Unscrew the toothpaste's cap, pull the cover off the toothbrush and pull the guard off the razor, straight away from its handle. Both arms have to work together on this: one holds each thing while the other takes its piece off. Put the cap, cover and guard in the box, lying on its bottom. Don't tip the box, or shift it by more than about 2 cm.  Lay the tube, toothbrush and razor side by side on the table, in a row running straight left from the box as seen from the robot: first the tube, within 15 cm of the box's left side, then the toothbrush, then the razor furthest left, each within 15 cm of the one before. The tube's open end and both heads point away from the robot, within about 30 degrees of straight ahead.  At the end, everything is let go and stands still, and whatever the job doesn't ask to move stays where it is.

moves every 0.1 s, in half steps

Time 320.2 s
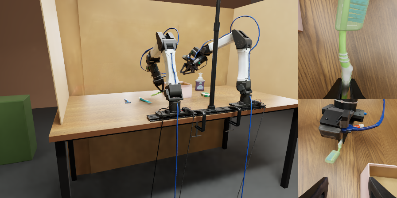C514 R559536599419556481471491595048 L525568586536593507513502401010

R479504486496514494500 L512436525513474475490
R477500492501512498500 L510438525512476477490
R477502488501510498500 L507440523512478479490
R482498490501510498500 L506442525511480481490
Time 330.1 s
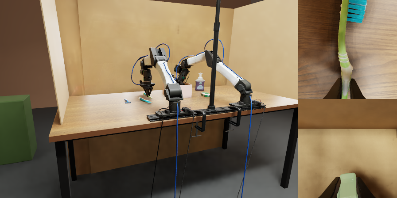C514 R552578640452587489477499597020 L499583615504600502589495544010

R499530502500500494490 L490520486491500507490
R499530502500500494490 L490516486493500508490
R499528502 L489514488493500508490
R499528502 L489512488493500508490
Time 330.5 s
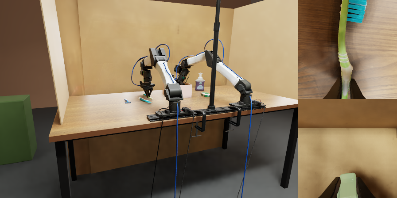C514 R552579640452587490478499597020 L499584615504600502589495544010

R497528501 L489508488493500508490
R497524501 L491508489494500506490
R498516499 L495508490494500504490
R501516498 L498506493
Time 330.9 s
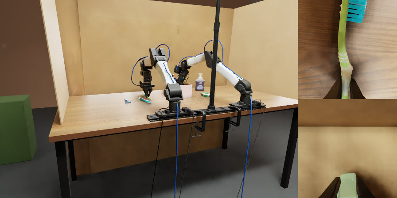C514 R552580641453588490478499597020 L498585614501600500590499544010

R503516499499500496520 L499504496497500501524
R504516499499500496520 L501502498500500500524
R504514499499500497517 L501502498500500500517
R501496498 L499500496
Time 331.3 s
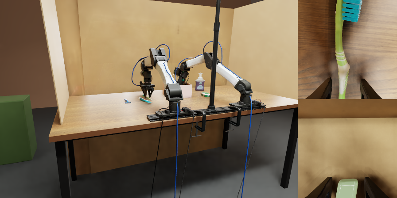C514 R553584641456589490478501598039 L498585614500600499590500544033

R496484499 L499500496
R496484499
R496484499
R496484499
R496484499
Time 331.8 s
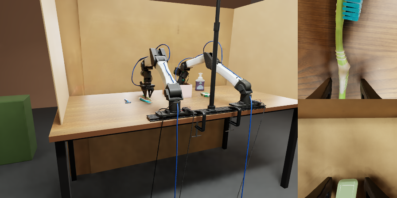C514 R553584641455589489478501598039 L498585614500600499590500544033

R497484497
R497486497
R498486499
R497486501
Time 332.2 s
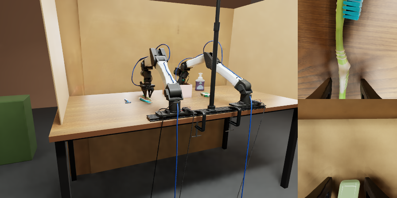C514 R552584640455589489478501598039 L498585614500600499590500544033

R497486503
R497488501
R499492502
R499496502
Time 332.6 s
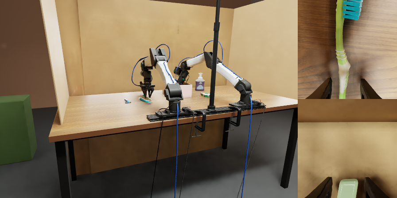C514 R552582641454588490478500598039 L498585614500600499590500544033

hold
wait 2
R500472500501500503500 L502470501
R500442500506500506500 L500440500
R497400501511500510500 L493410478504494501523
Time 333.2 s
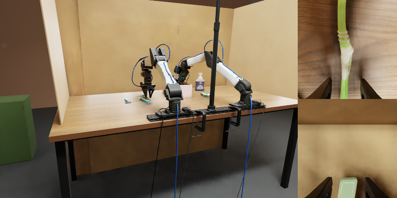C514 R552578641453588491478498597039 L500584609503600492590501544038

R497368501514500513500 L478382473515488505523
R498376499512500515500 L475388451517482506511
R497396501513500513500 L465400441519480507500
R495412502511500512500 L463426436517478506500
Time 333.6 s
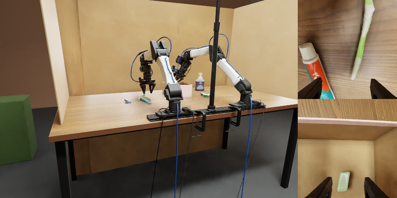C514 R552559640447585497478490597039 L498573598503600493586501551055

R497438503508500507500 L472450459513484505500
R496460505479538505500 L475454457513484505500
R496480505451578502500 L474452453515484505500
R499490504451574500500 L476448466515486505500
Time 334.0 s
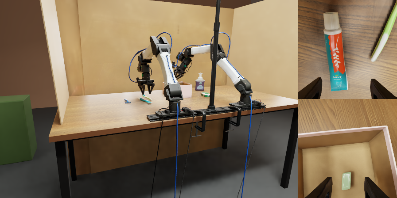C514 R551553640445583499495498600039 L496572587504600492582502557055

R499492504441592501500 L477450494516492508500
R498492506430608499500 L484460516514496507500
R508486488434594502500 L488466517513498505500
R521476471442572508500 L486466516513498505500
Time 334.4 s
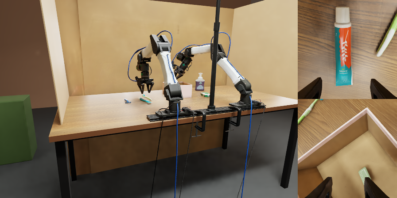C514 R552553639445583498537527589039 L495570585503600494581501559055

R531466454450552510500 L486466516513498506500
R536462451453542513500 L488468517513498506500
R538466452453538513500 L488474515511498504500
R538472452454536512500 L490484511508500503500
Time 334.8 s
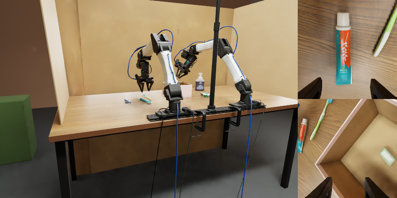C514 R558546630439579492551548571039 L494567586501600498580500560055

R539474450452534511500 L493490508
R537472449452532511500 L495492509
R537472449452532511500 L497494508
R537472449452530509500 L498496506
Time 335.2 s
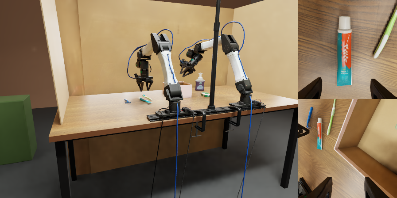C514 R564541621433573484558564550039 L494566587501600499580500560055

R535472449451528508500
R533474452453526507500
R524486466463520504500
R523488470465518503500
